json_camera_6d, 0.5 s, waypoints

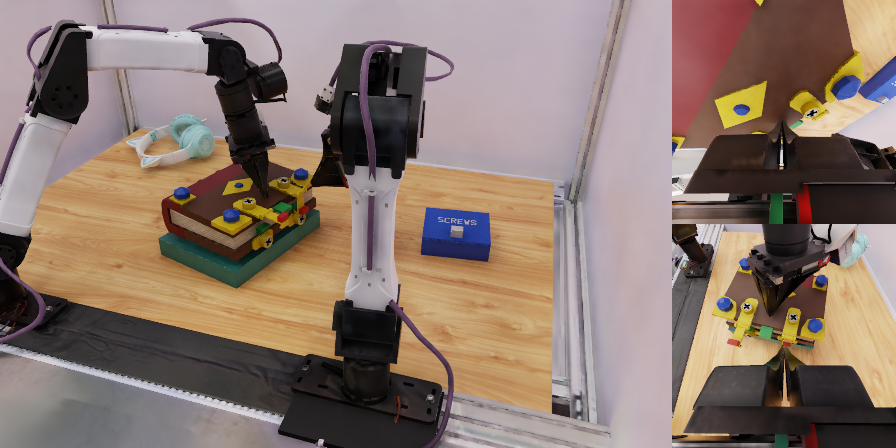R -35 -82 1029, -86 11 49, 37 -53 76, 0. L -130 -62 1060, 21 82 53, 96 -27 5, 0. Camera 623, 0 -86 -52
{"right": {"position": [-0.035, -0.082, 1.029], "rotation": [-0.347, -0.839, -0.420, 0.368, -0.534, 0.761], "gripper": 0.000}, "left": {"position": [-0.130, -0.062, 1.060], "rotation": [-0.182, -0.501, 0.846, 0.961, -0.273, 0.045], "gripper": 0.000}}

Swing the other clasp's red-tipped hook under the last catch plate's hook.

{"right": {"position": [-0.067, -0.060, 0.978], "rotation": [-0.311, -0.886, -0.345, 0.500, -0.461, 0.733], "gripper": 0.000}, "left": {"position": [-0.146, -0.040, 1.072], "rotation": [-0.180, -0.503, 0.845, 0.977, -0.194, 0.092], "gripper": 0.000}}
